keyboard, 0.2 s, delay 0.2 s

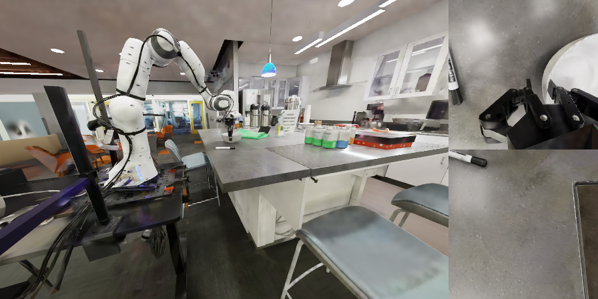R 45 185 982, 2 99 16, 14 -16 98, 34. Camera 229, -1 27 96, 100 4 0

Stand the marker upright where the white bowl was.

> a1 r21 s5 q1 j5 z8
